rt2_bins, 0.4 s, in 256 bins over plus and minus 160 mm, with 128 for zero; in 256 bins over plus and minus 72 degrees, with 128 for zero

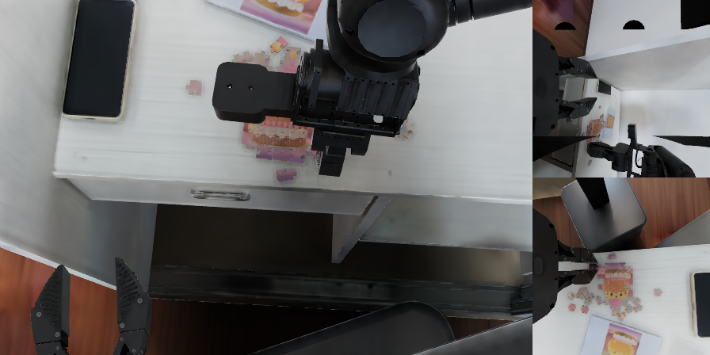R 343 -109 31, 0 -1 -100, 91 -41 0, 14. L 266 175 142, 95 -15 -26, -17 -99 -2, 50. Camera 149 33 797, 24 -7 -97, -30 -95 0

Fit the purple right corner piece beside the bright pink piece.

0 131 136 122 128 128 128 230 128 128 128 128 128 128 137
